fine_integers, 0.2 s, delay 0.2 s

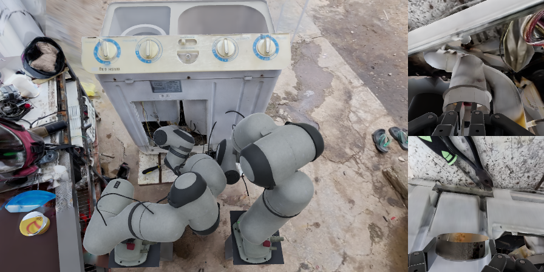R 379 -135 217, 68 8 -73, -12 99 0, 65. L 521 62 194, 56 -19 -80, 34 94 1, 13. Camera -175 -41 1361, 49 -1 -87, -2 -100 0
37937,-13541,21675,-1402,23829,509,6452,52088,6196,19357,4408,24679,-1256,1322

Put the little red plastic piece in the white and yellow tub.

37939,-13546,21680,-1411,23830,511,2490,51620,6321,20129,4130,24716,-1333,22
